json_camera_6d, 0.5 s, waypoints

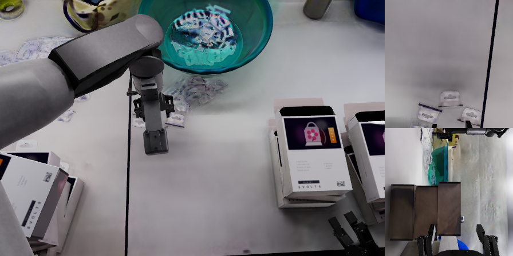R 289 180 651, -43 -84 34, 1 -38 -92, 69. L -87 -32 815, -1 38 93, -99 13 -6, 48. Camera 803, 1 -39 -92
{"right": {"position": [0.289, 0.180, 0.651], "rotation": [-0.904, 0.391, -0.172, 0.009, -0.384, -0.923], "gripper": 0.069}, "left": {"position": [-0.087, -0.032, 0.815], "rotation": [0.149, 0.916, -0.373, -0.989, 0.134, -0.065], "gripper": 0.048}}

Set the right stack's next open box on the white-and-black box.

{"right": {"position": [0.297, 0.188, 0.659], "rotation": [-0.932, 0.330, -0.150, 0.012, -0.387, -0.922], "gripper": 0.070}, "left": {"position": [-0.087, -0.029, 0.823], "rotation": [0.149, 0.916, -0.372, -0.989, 0.135, -0.063], "gripper": 0.048}}
